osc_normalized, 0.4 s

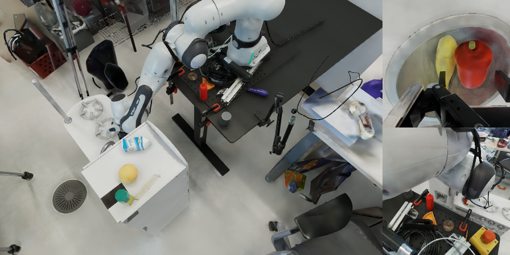R 688 -38 283, 21 33 -92, -34 91 25, 64. Camera 715 552 1535, -27 -36 -89, -80 60 0

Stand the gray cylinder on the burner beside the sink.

[-0.007, -0.001, -0.007, 0.000, 0.000, 0.000, -0.46]
